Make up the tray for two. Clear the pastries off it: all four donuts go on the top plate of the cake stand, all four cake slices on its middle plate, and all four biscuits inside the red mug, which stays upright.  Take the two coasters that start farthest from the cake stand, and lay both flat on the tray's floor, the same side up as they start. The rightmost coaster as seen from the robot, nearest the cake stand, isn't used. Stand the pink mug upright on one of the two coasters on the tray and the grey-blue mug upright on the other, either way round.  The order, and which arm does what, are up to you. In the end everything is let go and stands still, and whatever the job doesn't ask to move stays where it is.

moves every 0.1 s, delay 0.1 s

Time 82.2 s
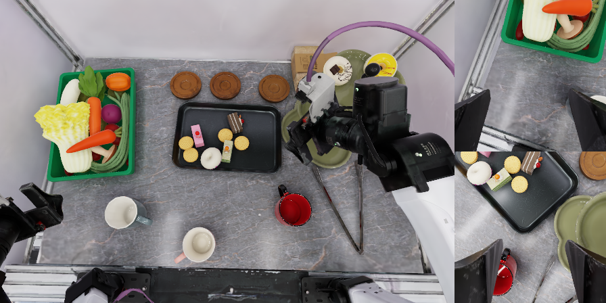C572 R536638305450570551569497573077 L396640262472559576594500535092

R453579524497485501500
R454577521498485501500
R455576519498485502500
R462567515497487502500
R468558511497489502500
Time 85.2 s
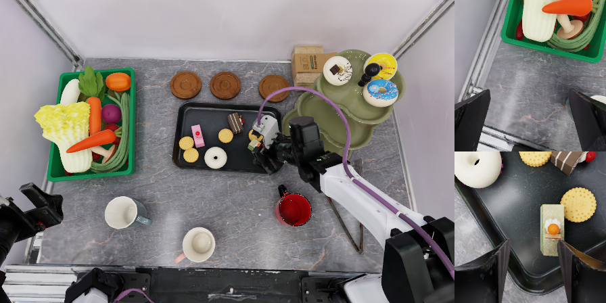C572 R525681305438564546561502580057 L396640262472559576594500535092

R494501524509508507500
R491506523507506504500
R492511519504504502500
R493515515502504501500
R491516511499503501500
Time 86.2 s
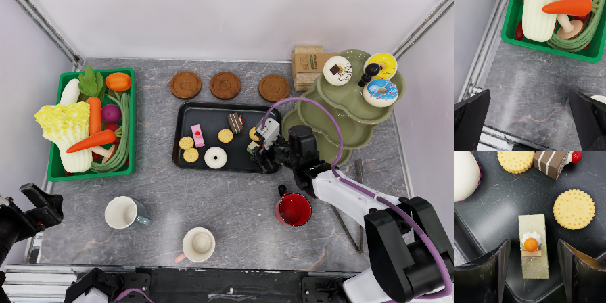C572 R522688311437558552564501577057 L396640262472559576594500535092

R497493512503503501500
R497493512503503501500
R497493511503503501500
R498493509503502500500
R498493506503501500500
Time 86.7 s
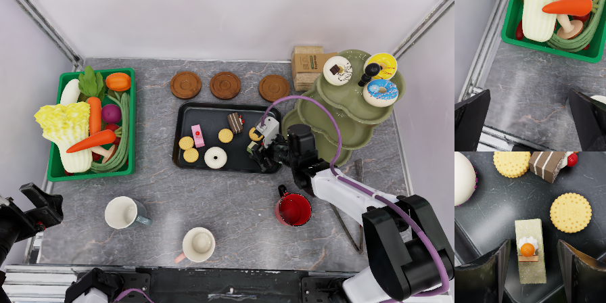C572 R522688313439558553566501575057 L396640262472559576594500535092

R499494505
R499495503
R499496502
R499497501
R499497501
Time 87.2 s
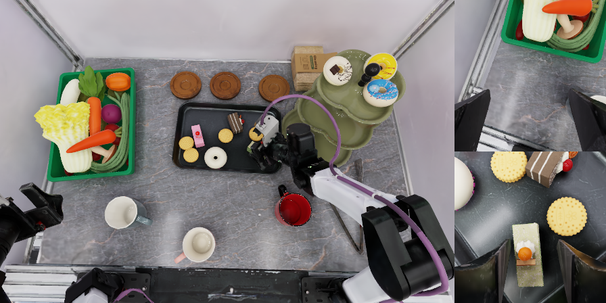C572 R522687314439557555567500575057 L396640262472559576594500535092

R499497501
R500498500
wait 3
R500499499500499500460
R500499500500499500460
R500499499500499500467
R500499500500500501488
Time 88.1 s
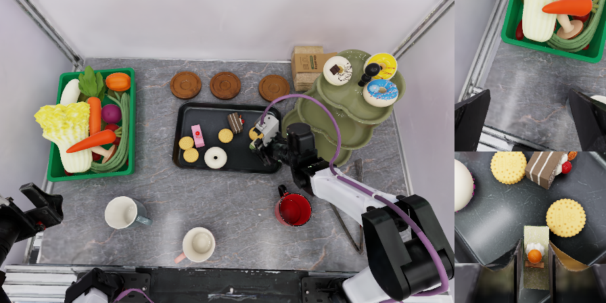C572 R522687314439557555567500575025 L396640262472559576594500535092

R500499499500500501489
R500499499500499501489
hold
hold
hold
hold
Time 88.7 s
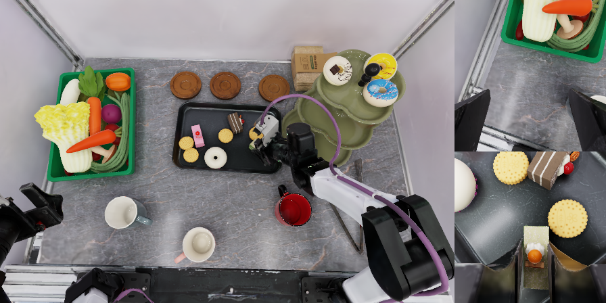C572 R521687314438557554566500575025 L396640262472559576594500535092

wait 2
R506488497
R511476493
R520460489502504500490
R528450485502508500490
R533453483504520500490
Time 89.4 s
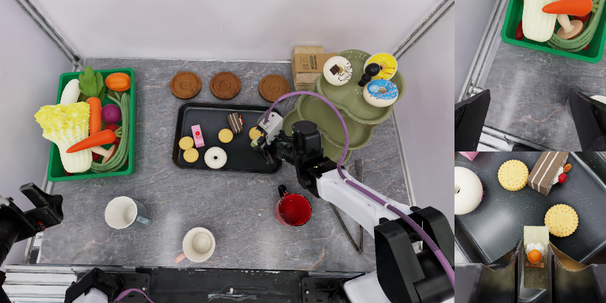C572 R523678314437553557566498575025 L396640262472559576594500535092

R535463482505530500490
R535478485505539501490
R534483491506545502490
R532480499510548503490
R535476503513550504490
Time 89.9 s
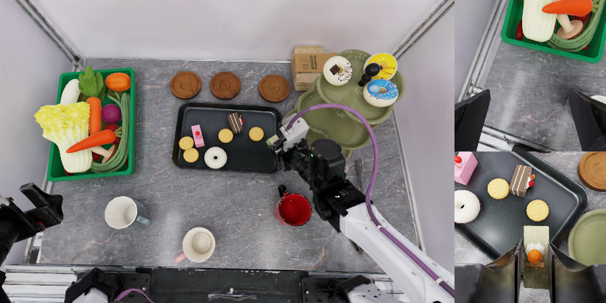C572 R532660307461543581588490547025 L396640262472559576594500535092

R539472503515552504490
R542470502516553504490
R544469500517554505490
R545468498518554505490
R545465498519554505490
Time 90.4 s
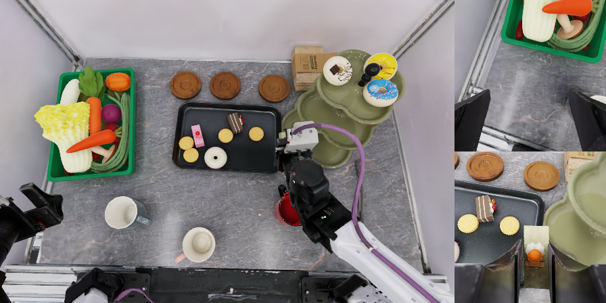C572 R540650307506527596599488497025 L396640262472559576594500535092

R542464498519553505490
R536470497516546504490
R532478494513540503490
R525489493508529501490
R518496494505520500490
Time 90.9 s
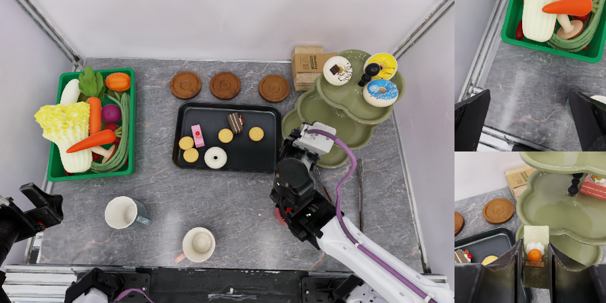C572 R550638307548510587588498452025 L396640262472559576594500535092

R511501495502512500490
R507503496501508499490
R504505497500507499490
R504505497499506499490
R503506498498505499490
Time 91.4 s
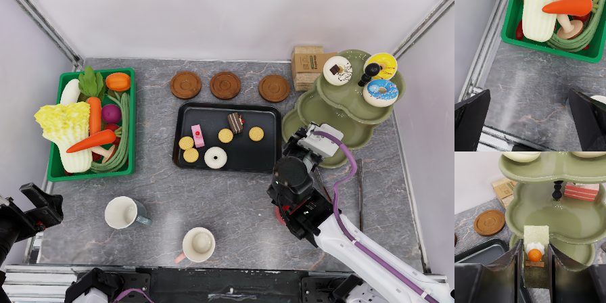C572 R552637306555508583584500445025 L396640262472559576594500535092

R502504499498503499490
R501503499
R501503499
R500503499
hold
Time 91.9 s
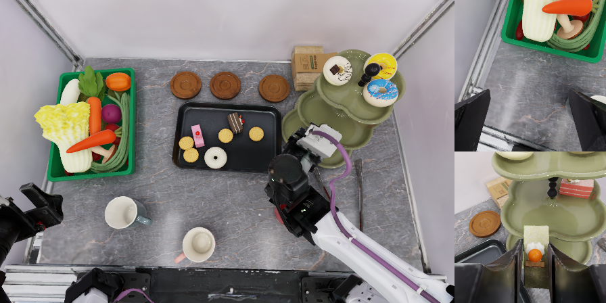C572 R553638306557508582582499443025 L396640262472559576594500535092

hold
hold
hold
R506500511501499500490
R513500522
R519500533503499499490
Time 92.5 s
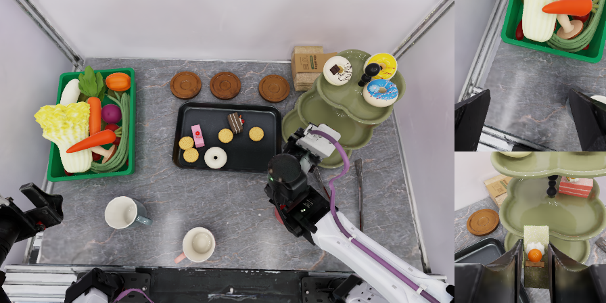C572 R553639306557509582582498443025 L396640262472559576594500535092

R524498540504498499490
R522496542505497500490
R519492543506495500490
R514496537506495501490
R511502531505495500490
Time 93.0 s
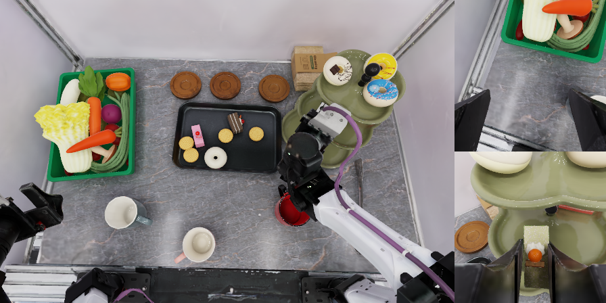C572 R563641320559507580580497441025 L396640262472559576594500535092

R506509522504495500490
R504511517504496500490
R502504512505496501490
R502498507505497501490
R502494504504498501490
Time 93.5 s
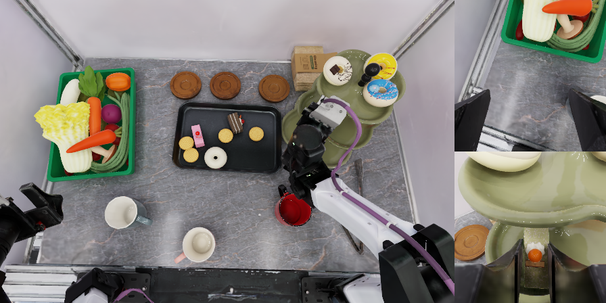C572 R565647325557507582582497443025 L396640262472559576594500535092

R503495503504498501490
R504496502503498500490
R503496502503498500490
R504497501
R502500499
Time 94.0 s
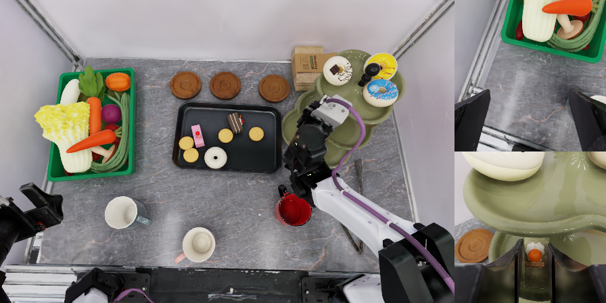C572 R565645327556504583583500444025 L396640262472559576594500535092

R501502498
R501502498
hold
hold
hold
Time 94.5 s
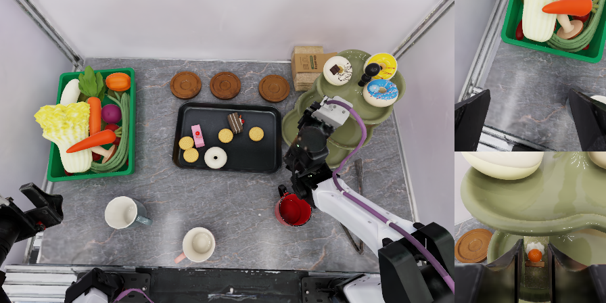C572 R565646326555504583583499445025 L396640262472559576594500535092

R501499500500501500514
R500499500500501500512
R500499499500501500510
hold
hold
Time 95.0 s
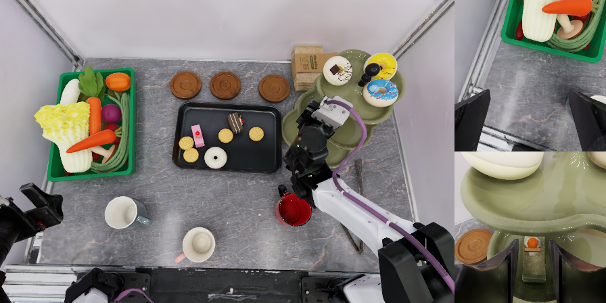C572 R565646326555504583583499445036 L396640262472559576594500535092

hold
hold
hold
hold
hold
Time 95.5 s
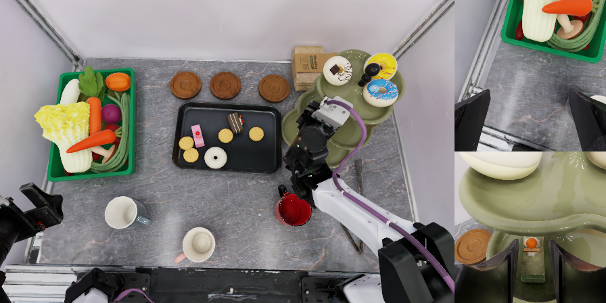C572 R566646326556504583583499444036 L396640262472559576594500535092

hold
hold
R497488496
R493477490
R484475475
R473474462
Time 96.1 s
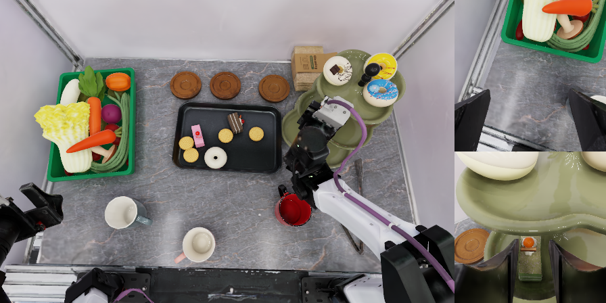C572 R565643324557505582582498443036 L396640262472559576594500535092

R465484452500499501500
R466500446497500500500
R460521454489497501500
R452532464483493502500
R442542477477488503500
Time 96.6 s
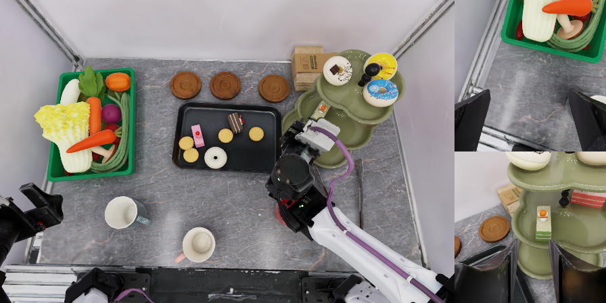C572 R547638308550508586586500450036 L396640262472559576594500535092

R436545485473484504500
R432553488470482505500
R430565487467479503500
R428569484465477503500
R427566483466477504500
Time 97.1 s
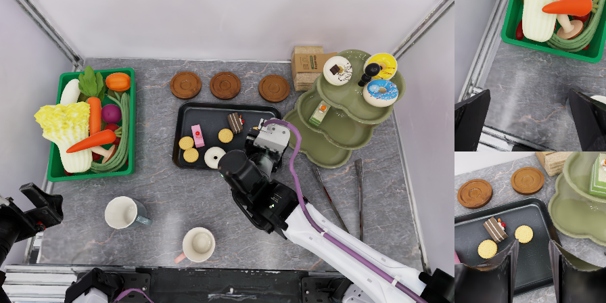C572 R520651306529535589596495471036 L396640262472559576594500535092

R426559483467477506500
R426555483468478507500
R437548483472480506500
R448542483475483505500
R469531485482489502500
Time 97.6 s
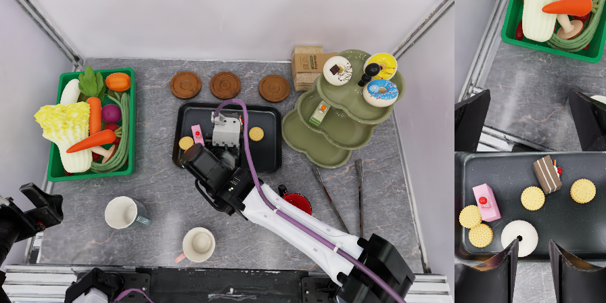C572 R495667304503563578600498497036 L396640262472559576594500535092

R482520488488493501500
R491513490492497500500
R495510492495498500500
R495508494496499500500
R495508495497499500500
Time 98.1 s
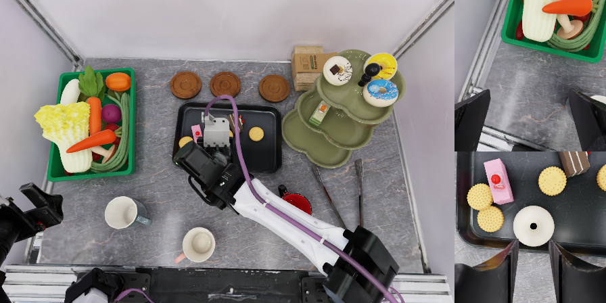C572 R492670302499569572600499502036 L396640262472559576594500535092

R496508496
R497506498
R499504499
hold
R500498501
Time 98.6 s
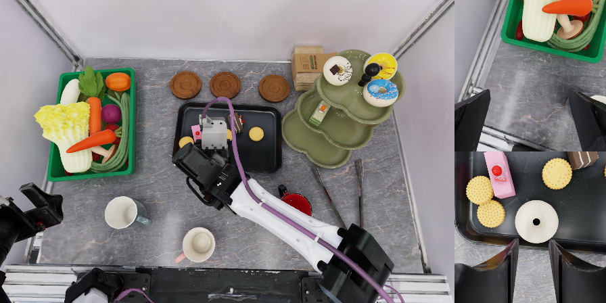C572 R490672301498571570600499503036 L396640262472559576594500535092

R500498501
R500498501
R501498501
R501498501
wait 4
R500499501500500500540
R500499501500500500540
R500499501500500500540
R500499501500500500513
